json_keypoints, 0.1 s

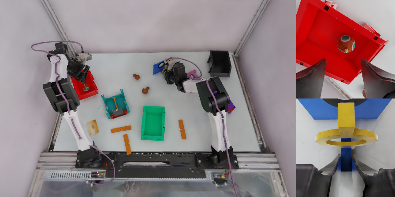R 529 -79 21, 75 41 -52, 49 -87 1, 16. L 458 440 111, 31 -21 -93, -57 -82 0, 56. Camera -174 13 968, 50 3 -87, 1 -100 -3
{"right": {"points": [439.6, -128.5, 83.4, 520.3, -63.2, 20.6, 537.9, -94.5, 20.9]}, "left": {"points": [420.8, 464.9, 221.8, 436.6, 408.4, 110.5, 479.4, 470.7, 110.6]}}

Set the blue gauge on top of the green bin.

{"right": {"points": [442.0, -127.7, 128.1, 526.9, -69.2, 66.0, 536.7, -86.6, 66.1]}, "left": {"points": [420.7, 464.8, 222.0, 436.4, 408.2, 110.7, 479.4, 470.9, 110.9]}}
